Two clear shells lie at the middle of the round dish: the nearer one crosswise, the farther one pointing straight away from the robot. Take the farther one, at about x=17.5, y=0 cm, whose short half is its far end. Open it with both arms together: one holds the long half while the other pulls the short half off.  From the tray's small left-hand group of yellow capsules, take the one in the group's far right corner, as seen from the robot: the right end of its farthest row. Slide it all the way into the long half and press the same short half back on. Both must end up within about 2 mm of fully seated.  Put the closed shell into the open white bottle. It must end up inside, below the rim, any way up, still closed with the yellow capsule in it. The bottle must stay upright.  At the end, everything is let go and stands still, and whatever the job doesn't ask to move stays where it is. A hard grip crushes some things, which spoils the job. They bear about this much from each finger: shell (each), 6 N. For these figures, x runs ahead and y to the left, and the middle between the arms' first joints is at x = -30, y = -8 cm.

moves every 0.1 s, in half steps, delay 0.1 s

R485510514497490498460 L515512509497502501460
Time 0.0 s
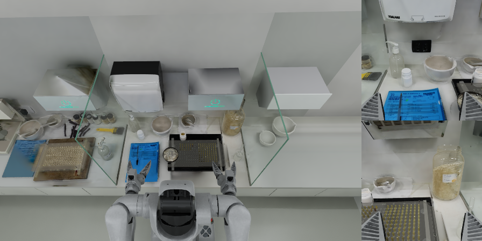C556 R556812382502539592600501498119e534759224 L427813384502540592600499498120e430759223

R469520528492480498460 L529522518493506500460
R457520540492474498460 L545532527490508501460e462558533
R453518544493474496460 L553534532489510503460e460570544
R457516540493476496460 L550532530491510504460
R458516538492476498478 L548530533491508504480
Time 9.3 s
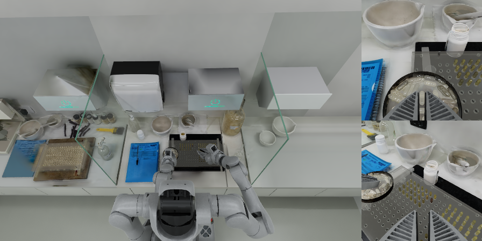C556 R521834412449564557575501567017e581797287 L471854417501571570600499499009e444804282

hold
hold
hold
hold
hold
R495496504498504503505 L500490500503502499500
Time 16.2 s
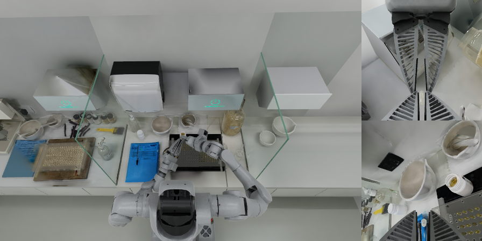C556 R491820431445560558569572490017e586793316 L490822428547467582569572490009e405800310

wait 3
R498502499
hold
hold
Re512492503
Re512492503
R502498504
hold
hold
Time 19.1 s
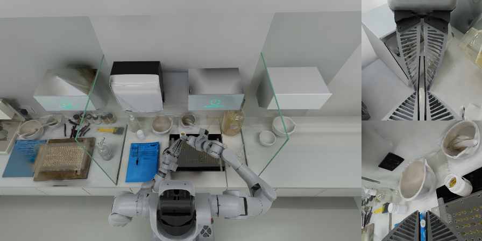C556 R493819431444560557569572491009e591788318 L490822427547467581569572490009e405800310

R509492505
R505496503e511490504
R503496502e510490503
R502498504
hold
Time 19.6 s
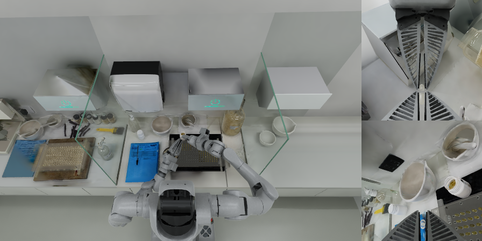C556 R494818431444560557569572491009e593787318 L490822427547467581569572490009e405800310

hold
R503500502
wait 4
R514500497
R525498494
R537508485501498498500
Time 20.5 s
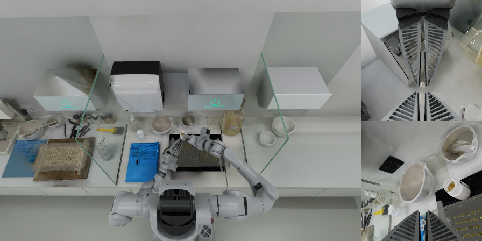C556 R496817432445560558569572491009e594785317 L490822427547467581569572490009e405800310

R542518476503494495500
R532528475507484485500
R519530481512476479500e527470502
R513530487516472477500
R514530488516474477500
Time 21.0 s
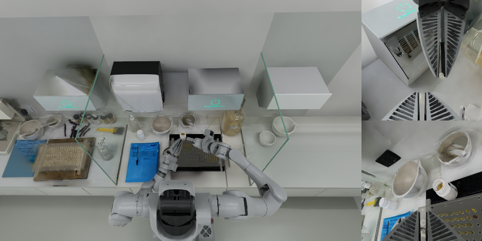C556 R503822428444562556577563507009e601780314 L490822427547467581569572490009e405800310

R513532487514474476500
R511534486514474476500
R513532487516472477500
R512532484516472477500
R514534485514474476500
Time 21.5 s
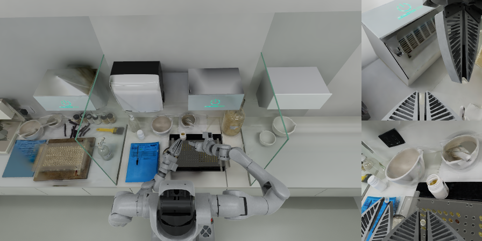C556 R507831425446566552584540536009e604775316 L490822427547467581569572490009e405800310

R511532486514474476500
R509530485514474476500
R510530483516472477500
R510530483516472477500
R512532484513474478500e499500497
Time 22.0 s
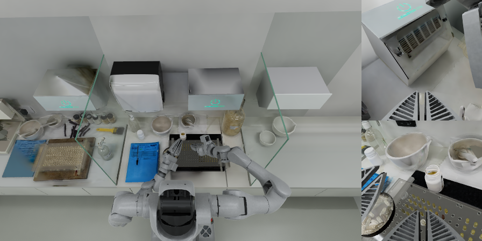C556 R510838422448569550580518557009e605774316 L490822427547467582569572490009e405800310

R508528486513474478500e497504501
R505528484513474478500
R500534484508482486500
R502530492503492495500
R502530492
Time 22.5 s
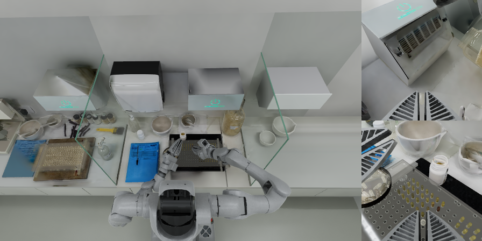C556 R511845420450571549571500571009e605774316 L490822427547467582569572490009e405800310

R501526491
R498522492
R497520493
R498520492
R498518492
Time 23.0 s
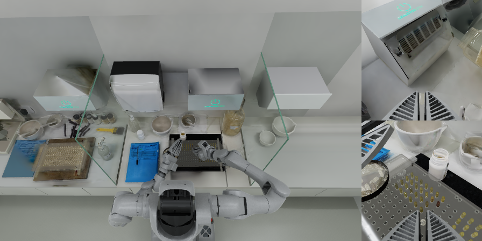C556 R512849420450571549571500571009e605775314 L490822427547467582569572490009e405800310

R497514493e491514495
R497514493e491514495
R498518492
R500516493
R497510493
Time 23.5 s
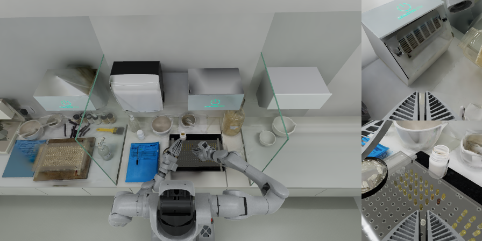C556 R512851420450572549571500571009e604776313 L490822427547467582569572490009e405800310

R497508493
R497506493
R497506493
R497506493
R499506495
R499502497
R499502497
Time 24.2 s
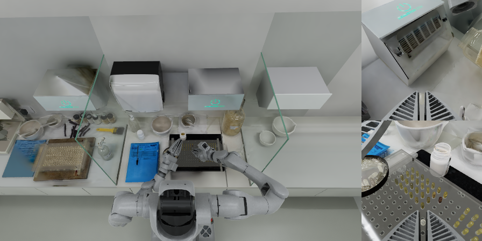C556 R512852419450572549570501571009e603777313 L490822427547467582569572490009e405800310

hold
R500504500
R500506500
R499508502
R500508500
R500504500
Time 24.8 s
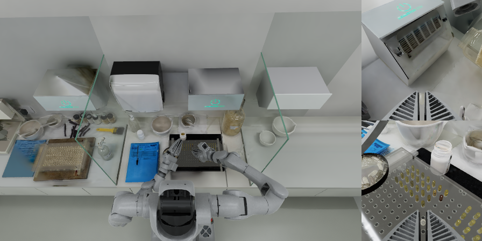C556 R512854419450572548570501571009e603777313 L490822427547467582569572490009e405800310

R500504500
R500502500501500498512
R500500500501500498512
R502500501501500498507
hold
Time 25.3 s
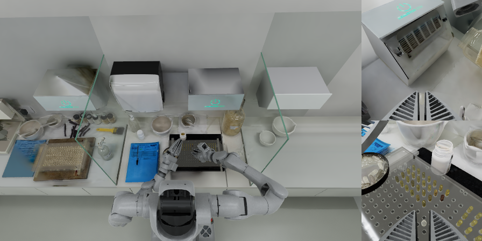C556 R511854419450572549570500571019e603778313 L490822427547467582569572490009e405800310

hold
hold
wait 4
R500492500
R500486500
R500468504
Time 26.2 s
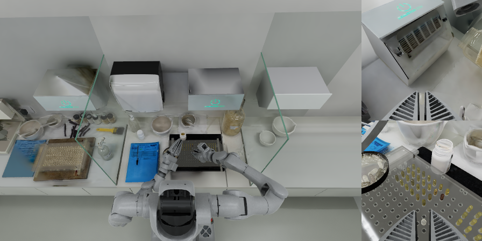C556 R512854419451572549570500571019e603777314 L490822427547467582569572490009e405800310

R501456510
R498464538
R495480558
R490484559502500504500
R491488550502500504495
